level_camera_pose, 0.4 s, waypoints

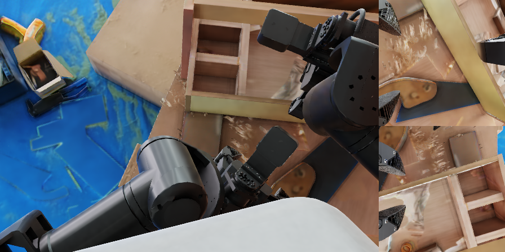R 205 784 310, -9 99 11, 39 -7 92, 53. L 137 854 176, 36 85 38, 74 -1 -68, 92. Camera 922, 0 95 30, 100 0 0
R551696327491599511539493592053 L534714294536585538574499432092

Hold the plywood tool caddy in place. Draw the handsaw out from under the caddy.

R550697327505600500510499599053 L548716284541585533562500422092
